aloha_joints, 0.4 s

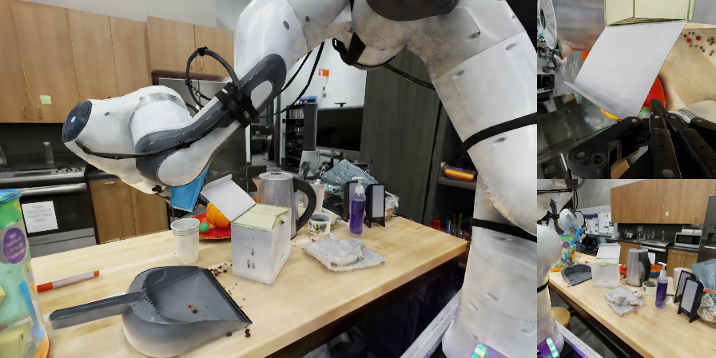R joints 19 28 30 -100 -61 95 44, 553 279 194, 38 -68 -63, -29 56 -78, 0. Camera -32 511 408, 77 -60 -24, -62 -79 0
[0.339, 0.485, 0.516, -1.754, -1.072, 1.657, 0.760, 0.00]

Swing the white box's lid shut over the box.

[0.229, 0.168, 0.559, -2.022, -0.875, 1.795, 0.638, 0.00]
